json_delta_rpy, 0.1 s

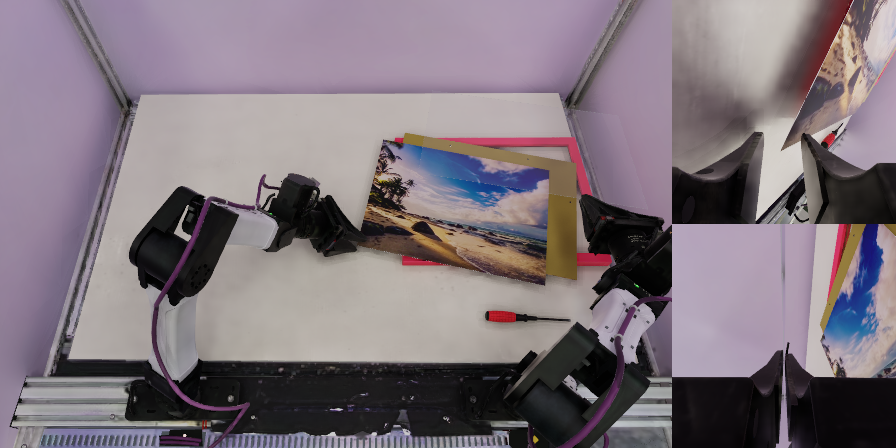R 303 -425 215, 97 -7 -25, -25 3 -97, 1. L 326 -11 31, 31 -70 -64, 27 -58 77, 32. Camera -178 16 968, 50 1 -86, 0 -100 -1

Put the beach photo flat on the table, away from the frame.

{"right": {"grip": 0.00}}
